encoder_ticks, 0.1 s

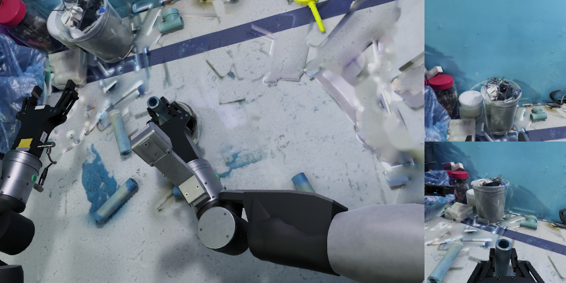R joints 25 32 -88 -98 34 -15 -51, 413 37 81, 90 42 -14, 42 -91 0, 22. L joints 22 8 -1 -120 -8 23 -6, 465 214 147, 95 -15 -28, -14 -99 3, 70. Camera 126 -244 685, 31 28 -91, -10 -94 -33
2337,2410,1052,933,2435,1880,1466,22,2295,2139,2037,688,1955,2315,1977,70

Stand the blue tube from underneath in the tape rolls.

2335,2406,1051,935,2433,1880,1459,34,2295,2139,2037,688,1955,2315,1977,70
